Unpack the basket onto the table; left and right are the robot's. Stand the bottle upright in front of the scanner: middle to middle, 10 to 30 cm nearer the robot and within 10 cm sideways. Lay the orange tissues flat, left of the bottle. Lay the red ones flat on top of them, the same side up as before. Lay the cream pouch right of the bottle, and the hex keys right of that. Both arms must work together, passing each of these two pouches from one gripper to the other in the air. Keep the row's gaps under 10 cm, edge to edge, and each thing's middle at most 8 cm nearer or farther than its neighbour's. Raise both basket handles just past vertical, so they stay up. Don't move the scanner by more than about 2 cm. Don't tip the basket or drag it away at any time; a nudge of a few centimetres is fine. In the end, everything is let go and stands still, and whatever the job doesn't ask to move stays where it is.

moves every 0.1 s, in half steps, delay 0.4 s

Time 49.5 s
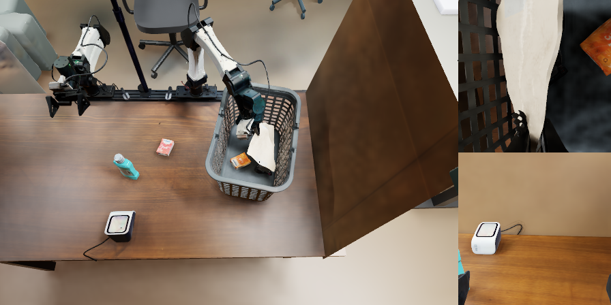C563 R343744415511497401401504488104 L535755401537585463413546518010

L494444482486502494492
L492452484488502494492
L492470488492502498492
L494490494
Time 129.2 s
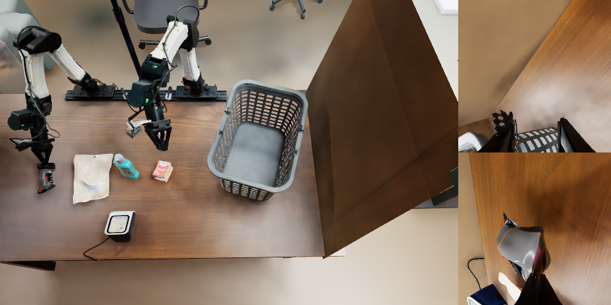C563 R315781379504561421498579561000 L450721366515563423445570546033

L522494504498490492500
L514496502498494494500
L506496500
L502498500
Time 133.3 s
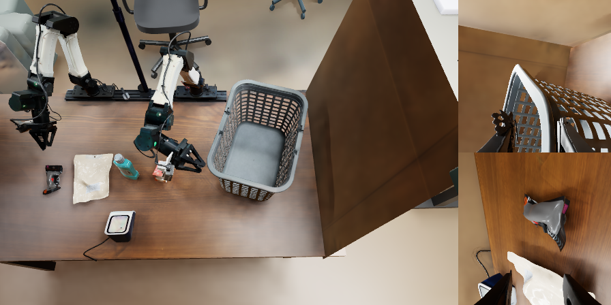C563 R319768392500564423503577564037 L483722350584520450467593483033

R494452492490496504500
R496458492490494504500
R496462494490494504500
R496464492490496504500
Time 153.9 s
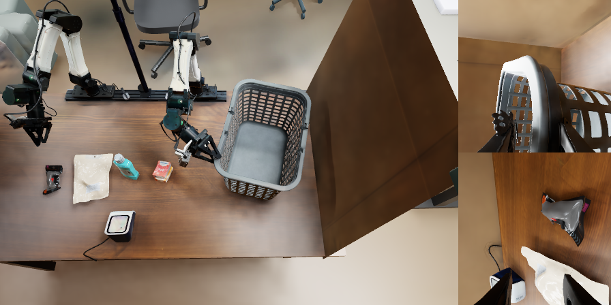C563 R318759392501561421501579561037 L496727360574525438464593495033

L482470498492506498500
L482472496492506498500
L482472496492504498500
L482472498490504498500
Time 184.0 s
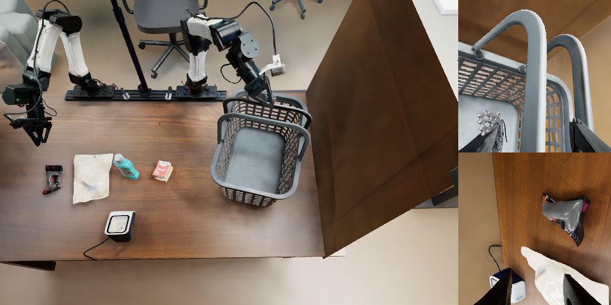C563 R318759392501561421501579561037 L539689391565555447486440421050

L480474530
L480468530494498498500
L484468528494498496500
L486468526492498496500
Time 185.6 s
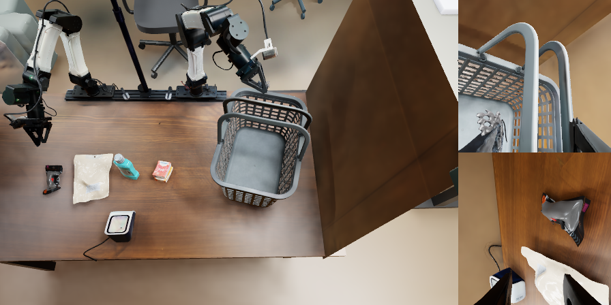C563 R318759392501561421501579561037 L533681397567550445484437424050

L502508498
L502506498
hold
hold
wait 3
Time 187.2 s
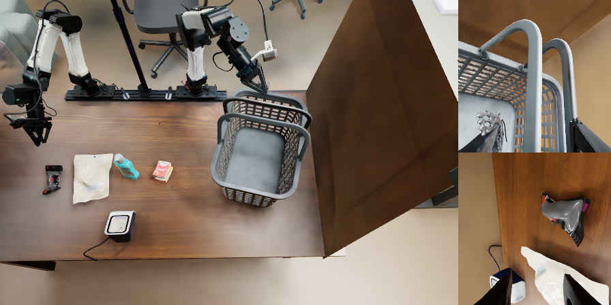C563 R318759392501561421501579561037 L534682397567551446485438423050

done
